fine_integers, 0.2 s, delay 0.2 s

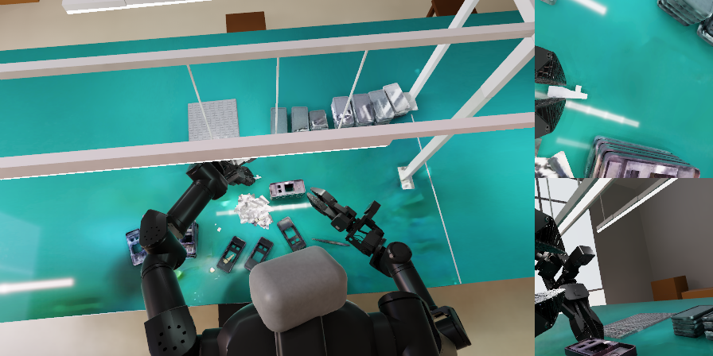R 443 -132 176, 72 69 9, -7 20 -98, 39. L 578 68 26, 15 -47 -87, -95 -31 0, 12. Camera 59 43 1290, 38 -2 -93, -9 -100 -1
44255,-13199,17592,-13220,7180,-4947,3930,57780,6782,2638,22490,-16374,5906,1247

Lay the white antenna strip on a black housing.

44256,-13197,17582,-13224,7179,-4947,3980,58038,6746,3877,22440,-16333,5999,0
